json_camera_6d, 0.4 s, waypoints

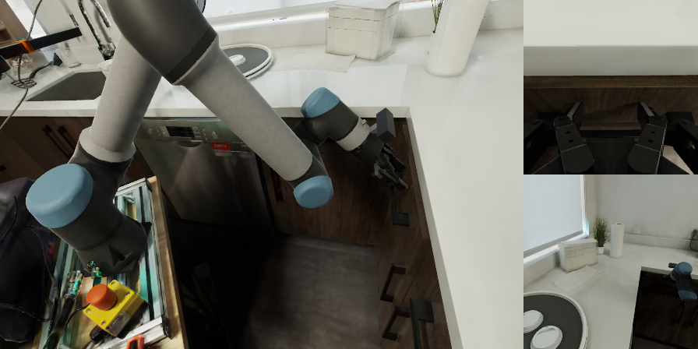R 346 3 642, 78 57 26, -28 69 -67, 61. Camera 420, -16 -72 -67
{"arm": {"position": [0.346, 0.003, 0.642], "rotation": [0.555, -0.454, -0.697, -0.279, 0.688, -0.670], "gripper": 0.061}}

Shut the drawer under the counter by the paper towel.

{"arm": {"position": [0.354, 0.004, 0.640], "rotation": [0.556, -0.454, -0.697, -0.280, 0.687, -0.671], "gripper": 0.061}}
